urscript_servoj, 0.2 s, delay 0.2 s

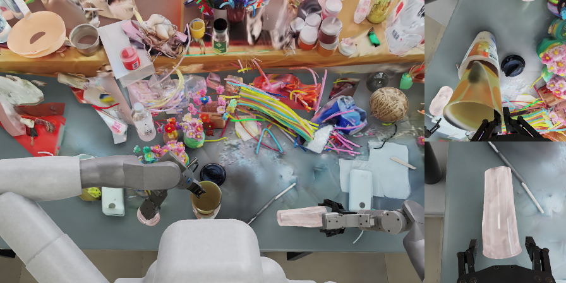R joints -55 72 20 -103 4 -20 46, 248 -333 86, 19 55 -81, 96 5 26, 72. L joints -109 43 110 -126 33 -49 -47, 302 51 253, 13 -22 -97, 76 64 -5, 4. Camera 21 5 1315, 36 0 -93, 1 -100 0
servoj([-0.9586, 1.2558, 0.3516, -1.7899, 0.0669, -0.3495, 0.7976]) # right
rq_move(2) # right
servoj([-1.9022, 0.7468, 1.9125, -2.1920, 0.5806, -0.8512, -0.8220]) # left
rq_move(239) # left

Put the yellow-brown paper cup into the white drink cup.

rq_move(0) # right
servoj([-1.8623, 0.7342, 1.9631, -2.1914, 0.6714, -0.8067, -0.7790]) # left
rq_move(248) # left
